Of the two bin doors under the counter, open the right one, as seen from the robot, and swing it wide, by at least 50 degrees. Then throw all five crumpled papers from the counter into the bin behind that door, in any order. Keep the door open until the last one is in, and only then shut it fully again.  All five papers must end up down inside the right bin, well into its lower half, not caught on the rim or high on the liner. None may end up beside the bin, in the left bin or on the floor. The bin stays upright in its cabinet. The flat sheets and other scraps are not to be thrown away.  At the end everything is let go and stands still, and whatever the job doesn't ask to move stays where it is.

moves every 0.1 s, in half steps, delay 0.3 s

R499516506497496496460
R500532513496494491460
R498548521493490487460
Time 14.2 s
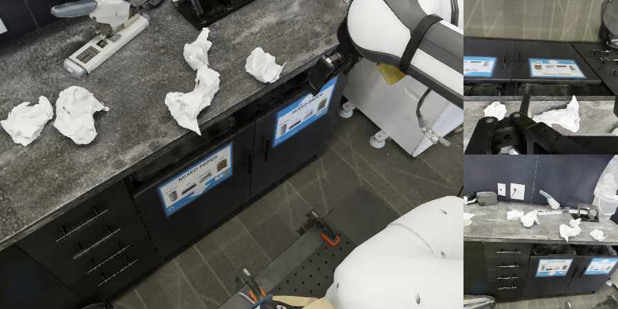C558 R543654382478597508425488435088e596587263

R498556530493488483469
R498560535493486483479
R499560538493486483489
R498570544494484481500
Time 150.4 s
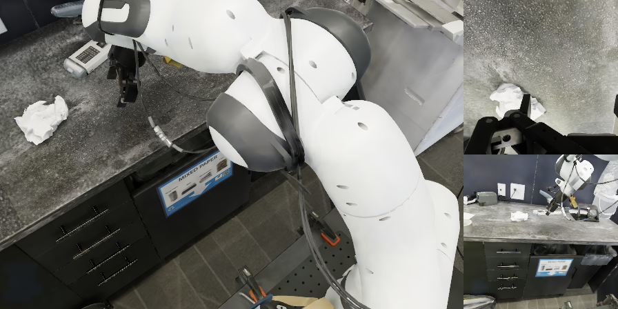C558 R429702417459589483543503410088e515600334

R500544531503474486500
R499536529504478488500
R501530525503482490500
R503528521503484490500
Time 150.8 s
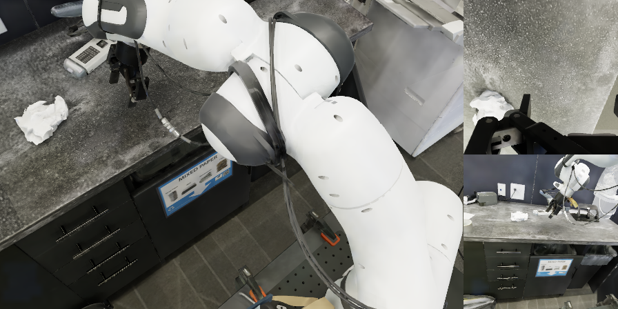C558 R431709420468592478560502420088e513606339

R504526522501484489500
R505528521501484489500
R504528522501484489500
R503524520500488491500
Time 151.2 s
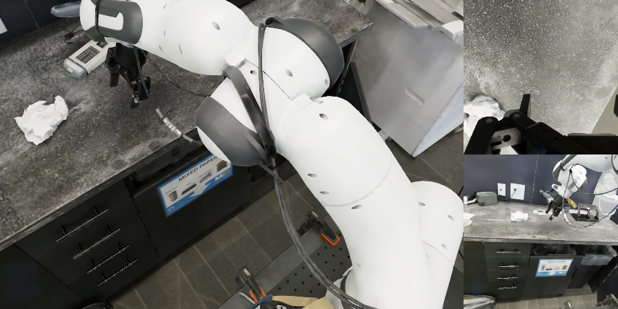C558 R431712421472593477566501425088e511610342

R502520519501492494500
R503514517501496494500
R502510514501498494500
R502508514499500493500
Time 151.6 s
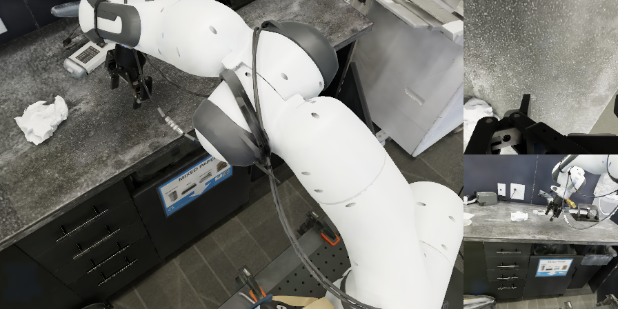C558 R432714422475594475571501429088e510612343

R503508513499500493500
R501508512
R497506510
R497502505
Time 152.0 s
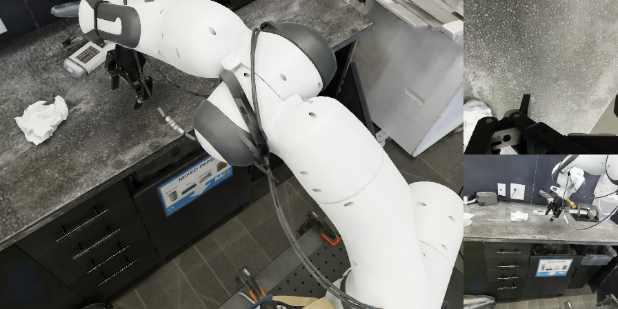C558 R432715422476594475572500431088e510614344

R496498503
R498496499
R499496497
hold
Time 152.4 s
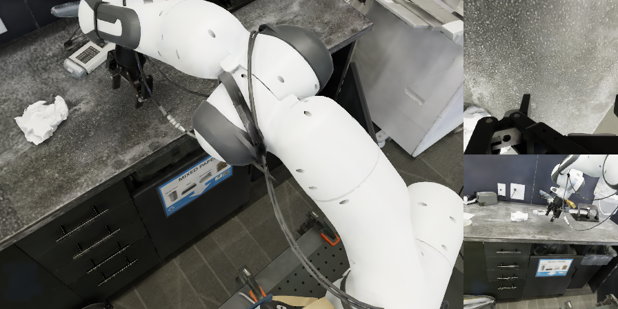C558 R432716424478594475571498430088e510616345

hold
hold
hold
hold
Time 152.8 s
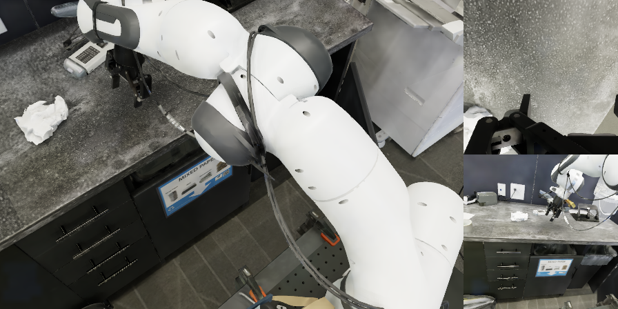C558 R432716424478594475571498430088e510616345

hold
hold
hold
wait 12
R505492489500504500500
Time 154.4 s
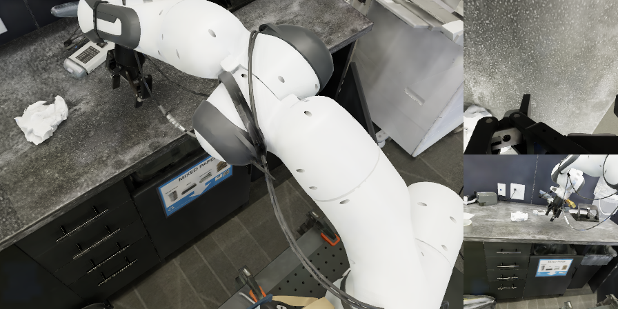C558 R432715423478594475571498430088e510615345

R512480477500510500500
R517470466501516498500
R520462461501522498500
R523460460502524496500
R525460459502526496500
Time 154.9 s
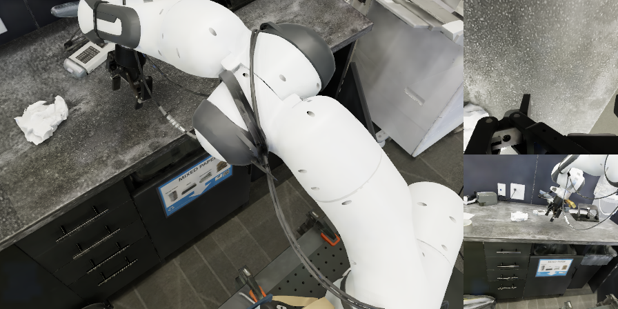C558 R433714421477594474570497428088e511612343

R529464461502526496500
R531464462502526496500
R533454447500532496500
R536442433498540495500
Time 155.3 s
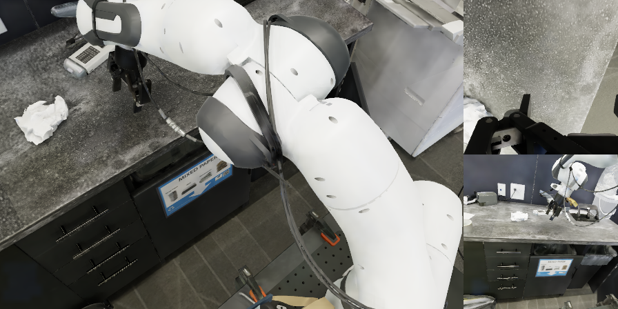C558 R435708414476594476562496422088e513604337

R534432419496550496500
R535424408495554497500
R526426408491556500500
R522430412490558502500
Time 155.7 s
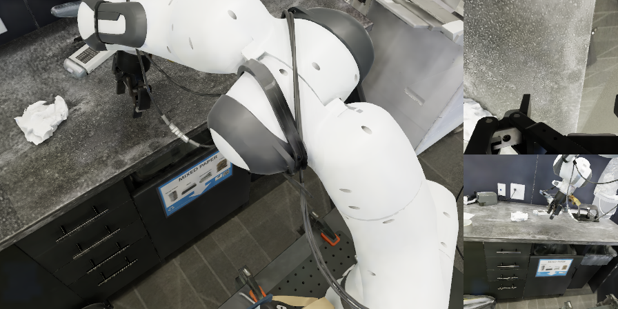C558 R438702405475594478549492413088e519594329

R507440423486558506500
R495450435485558508500
R472466452484556514500
R452476467484556519500
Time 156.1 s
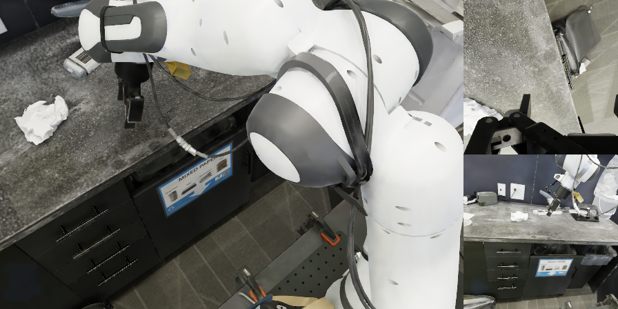C558 R439691390469593479524487404088e529584320

R427494485484554523500
R411508502483550525500
R422512512487538521500
R418522528493534519462
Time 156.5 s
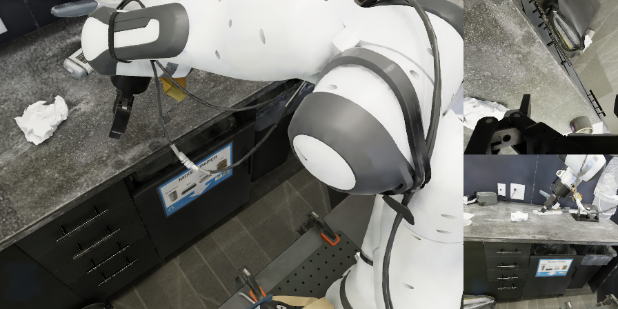C558 R434687381457588480501478402088e535580316

R410528540495534520462
R401530546496534521465
R394534559501532521475
R392538567505532521485e416556529
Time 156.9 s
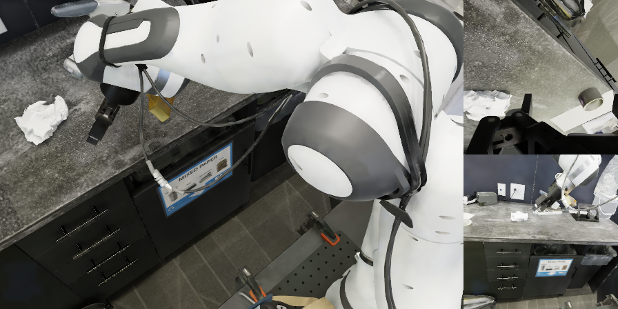C558 R424688379445581482487470405075e532581316

R389540574507532521494e414562533
R413534566505524516500
R414534573508522515500
R412532581512524515500
